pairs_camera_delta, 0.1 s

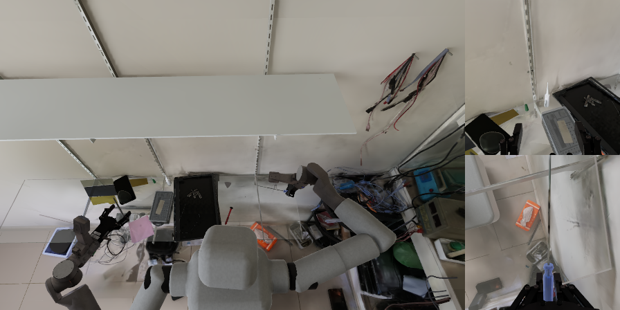R 285 187 1227, -12 41 90, 23 -87 43, 14. L -456 227 967, 36 -62 70, 93 30 -21, 70. Camera 1182, 0 -55 -83

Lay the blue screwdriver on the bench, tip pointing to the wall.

R: position x=+0 y=-2 z=-1 rotation rx=+0.4 ry=+0.0 rz=+0.1 grip=-14
